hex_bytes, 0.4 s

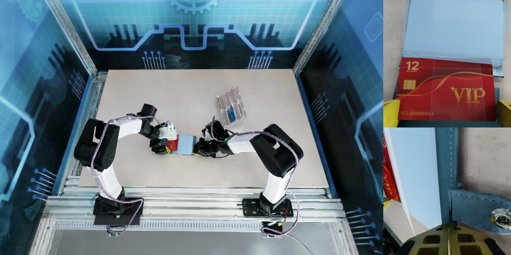R 4 941 405, -69 72 7, 72 70 -7, 0. L -122 933 454, 55 84 1, 0 1 -100, 84. Camera 953, -1 87 50, 100 1 0

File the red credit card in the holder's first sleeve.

8008008007FD8037FEFFF7B17FB7CA8007EC80036E
